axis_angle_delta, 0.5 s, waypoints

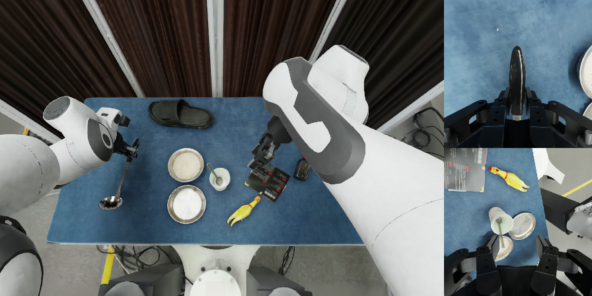R 415 -134 273, -32 44 -84, -85 27 46, 50. L 478 283 95, 2 -16 -99, -23 -96 15, 18. Camera 194 -50 893, 37 1 -93, 3 -100 0

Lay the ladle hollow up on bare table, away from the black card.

right position: -1.6 -2.0 0.1; rotation: -0.57 -0.62 0.54 17.8; gripper: 5.0
left position: -1.7 2.8 -4.9; rotation: 0.95 0.08 -0.31 10.0; gripper: 0.0
